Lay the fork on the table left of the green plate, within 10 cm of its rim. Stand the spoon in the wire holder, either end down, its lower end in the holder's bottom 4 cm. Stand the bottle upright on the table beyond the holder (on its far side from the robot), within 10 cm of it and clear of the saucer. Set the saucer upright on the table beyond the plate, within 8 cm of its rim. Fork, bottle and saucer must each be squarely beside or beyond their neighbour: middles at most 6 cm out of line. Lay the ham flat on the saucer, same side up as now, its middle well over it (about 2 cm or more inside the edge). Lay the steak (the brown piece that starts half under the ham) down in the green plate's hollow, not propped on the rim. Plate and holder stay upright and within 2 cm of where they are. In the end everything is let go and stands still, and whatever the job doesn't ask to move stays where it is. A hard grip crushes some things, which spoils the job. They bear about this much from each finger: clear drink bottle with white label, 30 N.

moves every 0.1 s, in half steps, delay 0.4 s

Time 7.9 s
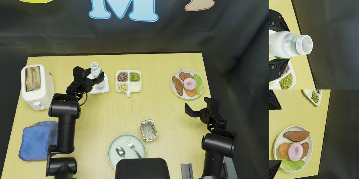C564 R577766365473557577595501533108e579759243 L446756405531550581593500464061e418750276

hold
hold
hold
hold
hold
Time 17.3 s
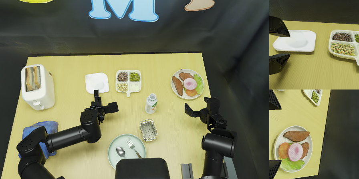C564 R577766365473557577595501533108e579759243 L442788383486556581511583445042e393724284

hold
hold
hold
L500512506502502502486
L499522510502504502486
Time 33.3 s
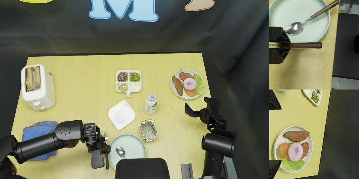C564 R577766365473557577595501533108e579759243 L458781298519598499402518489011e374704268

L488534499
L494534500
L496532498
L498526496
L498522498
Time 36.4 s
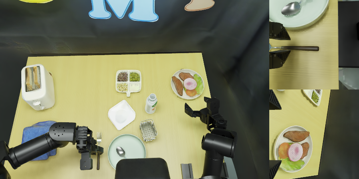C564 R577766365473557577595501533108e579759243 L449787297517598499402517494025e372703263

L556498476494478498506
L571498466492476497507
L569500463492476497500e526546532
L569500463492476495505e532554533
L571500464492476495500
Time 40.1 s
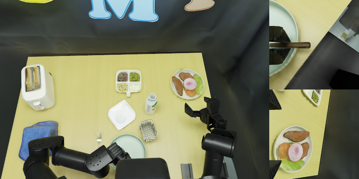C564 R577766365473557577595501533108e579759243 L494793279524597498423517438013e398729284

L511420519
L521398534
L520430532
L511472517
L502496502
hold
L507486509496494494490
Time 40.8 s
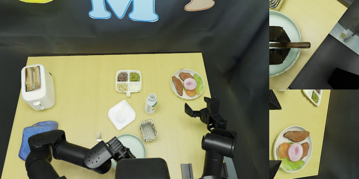C564 R577766365473557577595501533108e579759243 L495779283523597497423516438013e400727288

L513474517493486487490
L520462528492478479490
L524454532488474475490
L525450534486472473490
L523452538488472473490
L521454538488472473490
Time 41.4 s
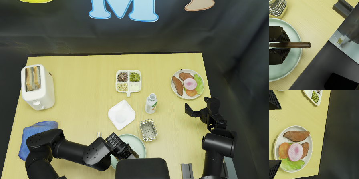C564 R577766365473557577595501533108e579759243 L498774285529596496428519433013e399727287

L521454536486472473490
L521454536486472473490
L523454536486472473490
L523454534486472475490
L523454534486472475490
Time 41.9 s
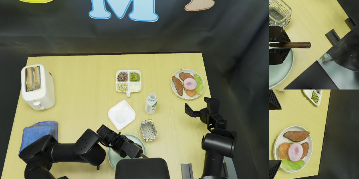C564 R577766365473557577595501533108e579759243 L504761294554584494453524415013e397734278

L525452534486472473490
L525452534486472473490
L527454536486474473490
L529456538486474473490
L532464547486474475490
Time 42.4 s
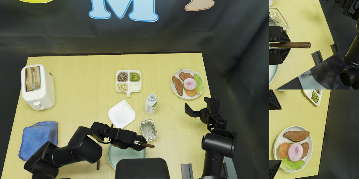C564 R577766365473557577595501533108e579759243 L510750302572569500481520404013e403744272

L536470551488476475490
L540482555490480479490
L540492557489482483490
L539500559491486487490
L539504559493488487490
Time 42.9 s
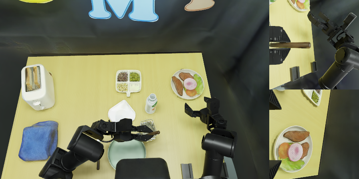C564 R577766365473557577595501533108e579759243 L519739313585552510506510401013e416754267

L532524551495490490490
L525542540495490492490
L506562521494494498490e486510469
L496570504e467506465
L486576501
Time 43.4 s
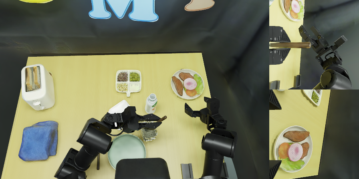C564 R577766365473557577595501533108e579759243 L529739327589541518518503402013e427758265

L490568495
L492550495
L494540500
L494536500
L494536500e479498488
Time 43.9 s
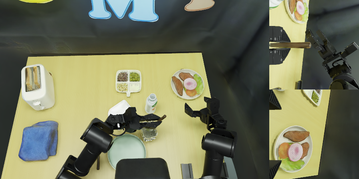C564 R577766365473557577595501533108e579759243 L529754329590540519521500402013e425760258

L494530500e479496492
L496522500
L498516498
L498516498
L496518498
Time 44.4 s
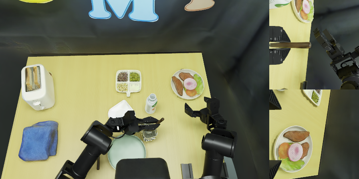C564 R577766365473557577595501533108e579759243 L527762329589541519521500402013e422761253

L496518498
L498518498
L498512500
L498508500500500500526
L498504500500500500526
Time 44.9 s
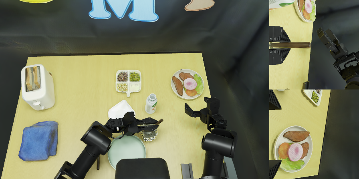C564 R577766365473557577595501533108e579759243 L527765329589540519521500402013e421761252

L498504500500500500523
L498504500500500500510
L498504500
hold
hold
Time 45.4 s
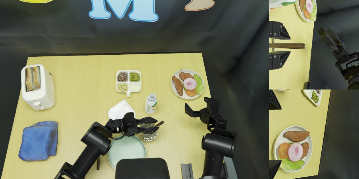C564 R577766365473557577595501533108e579759243 L527766329590540519521500402031e421761252

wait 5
R503504510496496498500 L486490497
R506508523492492495500 L472482494
R513512537487486491500 L456468493
R514514545485482489500 L447462490
R518514550485482487500 L441458491
R516514549485482489500 L441460491
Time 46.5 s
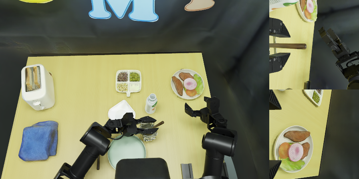C564 R578767367472560575594501535108e583757247 L524766328590540519521500402037e418760251

R516514549483482489500 L438464497
R518514552483482487500 L436468503
R518512552485482487500 L433474511
R518512550485482487500 L433478515
R518514550483482487500 L432482517
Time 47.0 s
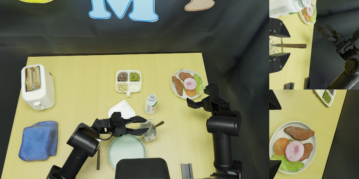C564 R581772378467573560587498549108e596747262 L510757326590540518520500402037e411758248

R518512550483482489500 L432484519
R520512550485482489500 L430484519
R522512550485484487500 L430486519500496502500
R520512550483484487500 L430488517
R518510552485482489500 L431490513500496500500
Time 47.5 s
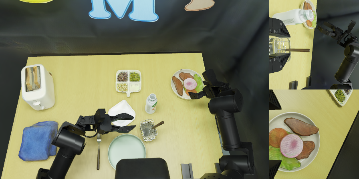C564 R585776389466584543577498564108e602733280 L493751328590540518520500402037e403754246

R509502533491490493500 L429492514500494500500
R505496512 L429494512500494500500
R500496502 L429494510500492502500
L427498510500492502500
L427498508500492500500
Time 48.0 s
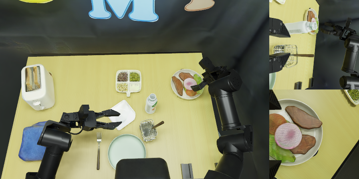C564 R589780399469591528568500574108e598720295 L478748331589540520522500402037e398751244

L427500508500490500500
L429500508500490502500
L429500506500492502500
L429500506500492500500
L427502508498490500500
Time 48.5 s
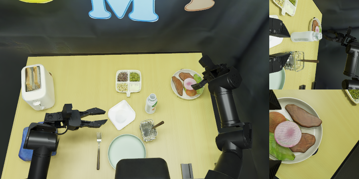C564 R589780400470591527567500574108e597718298 L458747334587541526529500404037e394748239

L433502507498490500500
L443500506500492502500
L456500502
L474500502
L480502502500496500500
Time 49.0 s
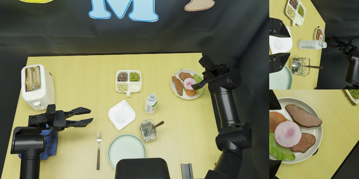C564 R589780400470591527568500574108e597718298 L443747335585542532535500406037e391746236

L478500502
L478500502
L482502503500496500500
L486500503
L486500503
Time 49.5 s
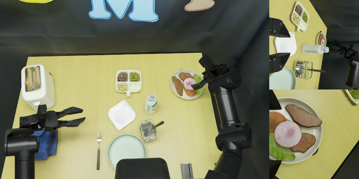C564 R589780400470591527568500574108e597718298 L433747336584542535538500408037e390745234

L486500501
L486500501e490490495
L490500503500498500500e490490495
L494502502
hold
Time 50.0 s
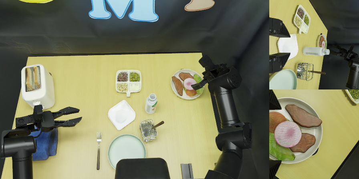C564 R589780400470591527568500574108e597718298 L430747336583542536540500408037e389744234

hold
hold
hold
R496514506
R491528509
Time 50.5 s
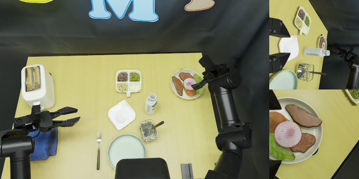C564 R589780400470591527568500574108e596719298 L428747336583542537541500409037e388743233

R485546511500500500493
R481554513500502500493
R479556514500502500490
R481554515500502500493
R487542513
R489534509
R496518506500500500463
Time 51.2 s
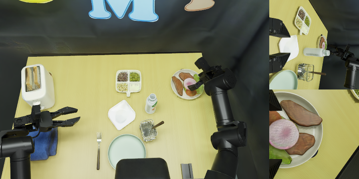C564 R585790403470591528568500573102e591720300 L428747336583542537541500409037e388743233

R500506502500500500463
R502500502500500500468
R500502500500500500478
R500500500500500500478
R500500500500500500478
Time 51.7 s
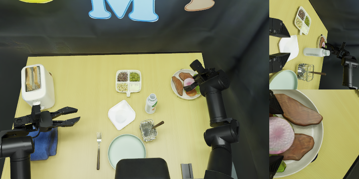C564 R583797405470591528568500573083e586720303 L428747336583542537541500409037e388743233

R502484498
R502466498
R490430499
R478406496
R482434501
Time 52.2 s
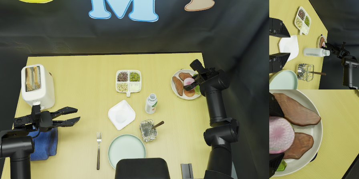C564 R583796405470591528568500573083e586719303 L428747336583542537541500409037e388743233

R496476504
hold
hold
hold
hold
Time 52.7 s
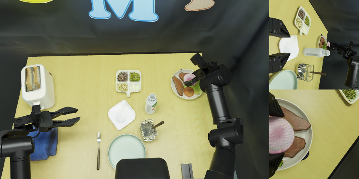C564 R580782405470591528568500573083e589719302 L428747336583542537541500409037e388743233

R484498497500498500490
R466498495500496500490
R442498493500492500490
R429500490500490500490
R420498492500488500490
R420498492500488498490
R420498492500490498490
R421498490500490500490
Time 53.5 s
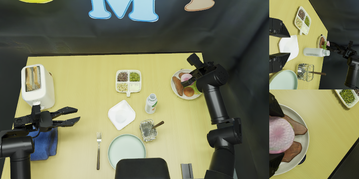C564 R573781404470591527566500575083e588720302 L428747336583542537541500409037e388743233

R423498490498488500490
R423498490498488500490
R422494494500490500490
R422492494500490500490
R420492494500490500490
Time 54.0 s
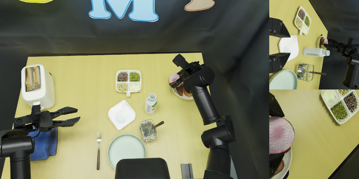C564 R555780402469592524559499580083e583722303 L428747336583542537541500409037e388743233

R420492492500488500490
R422494492500488498490
R422492492500490498490
R422494492500490500490
R425494490500490500490
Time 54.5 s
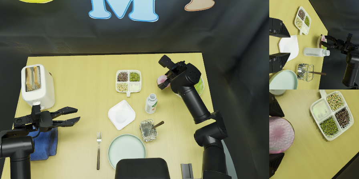C564 R535780400467592520552500586083e574722306 L428747336583542537541500409037e388743233

R427496488500490500490
R425496484500490500490
R427498480500490498490
R430498476500488498490e475490506
R430500472500488498490e482492505
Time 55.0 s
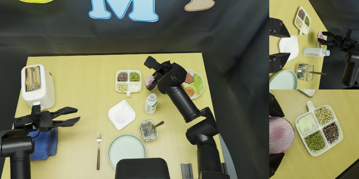C564 R519779397466593517545500589083e566721307 L428747336583542537541500409037e388743233

R434500471500488498490
R433502461500488500490
R435504455500488500490
R442510447500488500490
R446512442500488500490
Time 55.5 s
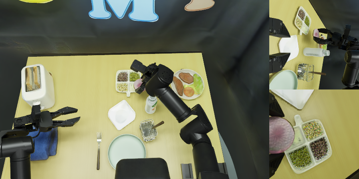C564 R501779391467593513536500593083e559721308 L428747336583542537541500409037e388743233

R455514436498488500490e507514493
R457516432498488500490e509514493
R469516435500490498490
R469516431500490498490
R469520431500490498490
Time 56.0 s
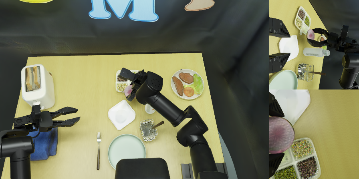C564 R487781378465593510527500596083e556724306 L428747336583542537541500409037e388743233

R469518433500488500490
R473530438498490500490
R478536448498492500490
R485530463
R488528477
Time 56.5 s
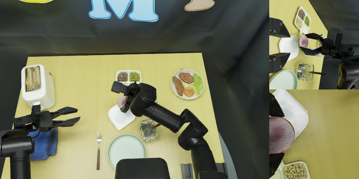C564 R480784364466594507519499598083e558728304 L428747336583542537541500409037e388743233

R493532489
R493532489
R497526492
R494520494
R496514496e504498500
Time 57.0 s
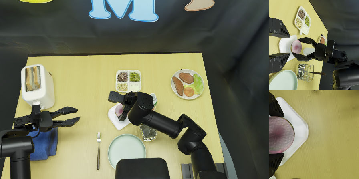C564 R477791355466594505515500599083e558733300 L428747336583542537541500409037e388743233

R496512498e504496502
R500512500
R500514500
R498518498
R498512498
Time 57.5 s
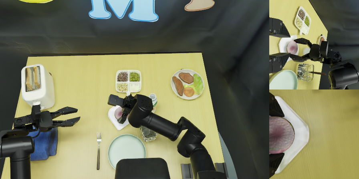C564 R476797354466594505515500599083e557736298 L428747336583542537541500409037e388743233

R498506496500498500516
R496500496500498500516
R496500496500498500514
R496500498500500500507
hold
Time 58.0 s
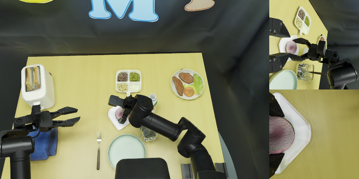C564 R477799354466594505514500599084e558736298 L428747336583542537541500409037e388743233

hold
hold
hold
hold
hold
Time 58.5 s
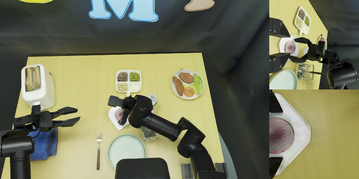C564 R476800354466594505514500599098e558735299 L428747336583542537541500409037e388743233

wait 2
R506472504
R509446509
R518412526
R528398532502502502500
R544398550506508502500
R554406558506512504500
R563416565506516504500
R565420569506518506500
R567422568506518506500
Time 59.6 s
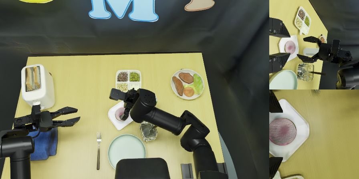C564 R481781359466594506516500599098e562727304 L428747336583542537541500409037e388743233

R567422568506518506500
R563430563504516504500
R560438557504516504500
R554448548504514504500
R553456544504512504500
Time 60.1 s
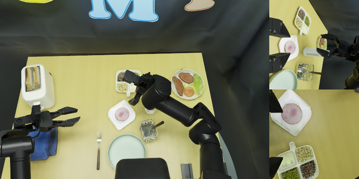C564 R497761375463592515530497595098e570718308 L428747336583542537541500409037e388743233

R555466541504512504500
R557470541504514504500
R561478539504514504500
R563482539504514504500
R567492535504514504500
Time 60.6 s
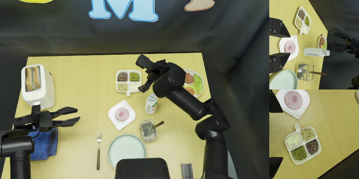C564 R508750385462590522540495592098e575712310 L428747336583542537541500409037e388743233

R568502531502514504500
R570514528502514504500
R570518526502514504500
R569528520502514504500
R567532517502514504500
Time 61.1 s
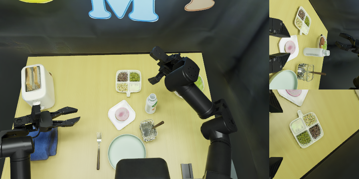C564 R525746395461587530551494586098e581711308 L428747336583542537541500409037e388743233

R565538511502512504500
R563540511502512504500
R563544509502512504500
R560544507502510504500
R564546507502510504500
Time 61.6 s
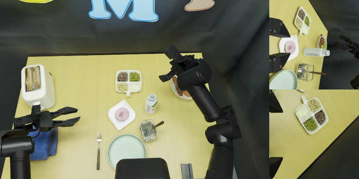C564 R540751401462585537561493579098e587716304 L428747336583542537541500409037e388743233

R564546507502512504500
R564548507500512504500
R562546507500510504500
R564546507502512502500e504526478
R564546507502512502500e504526478
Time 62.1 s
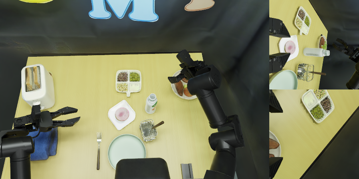C564 R555761404463583543568493573098e591723298 L428747336583542537541500409037e388743233

R558548507500510504500
R560544507502510504500
R558540507502510504500
R552538504500510504500
R542530503500508502500
